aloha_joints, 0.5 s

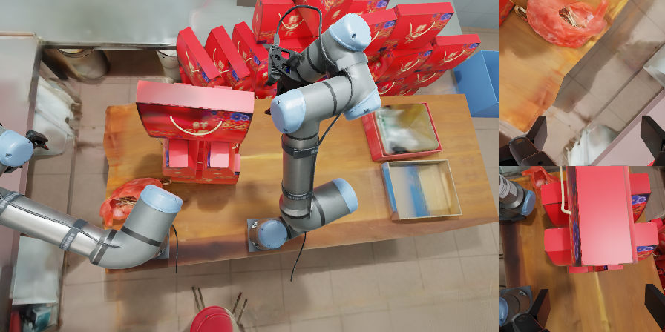R joints -71 -97 -25 -139 110 -65, 388 -184 826, 3 37 -93, 100 -9 0, 88. L joints -28 -80 -82 -108 90 201, 305 568 575, 0 0 -100, -65 76 0, 88. Camera 13 -13 1515, 24 -15 -96, -6 -99 13
[-0.487, -1.400, -1.433, -1.884, 1.573, 3.501, 1.00, -1.235, -1.692, -0.433, -2.425, 1.924, -1.134, 1.00]

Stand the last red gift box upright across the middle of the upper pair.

[-0.487, -1.400, -1.433, -1.884, 1.573, 3.501, 1.00, -1.248, -1.696, -0.418, -2.438, 1.926, -1.147, 1.00]
